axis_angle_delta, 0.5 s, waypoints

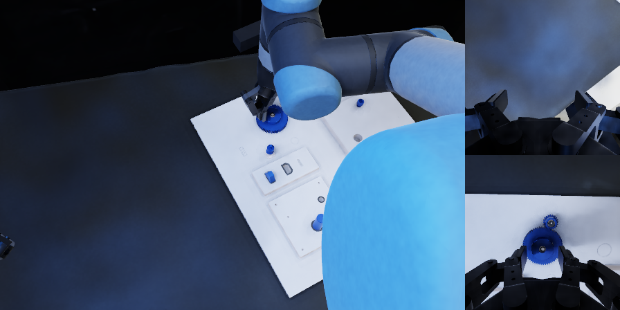R 557 -168 52, 0 0 -100, 28 -96 0, 42. L 334 241 304, -1 -1 -100, -68 -73 1, 85. Camera 148 -1 748, 43 -9 -90, -21 -98 0

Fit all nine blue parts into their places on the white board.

right position: 5.3 -19.2 1.1; rotation: -0.03 0.09 1.00 3.1; gripper: 4.2
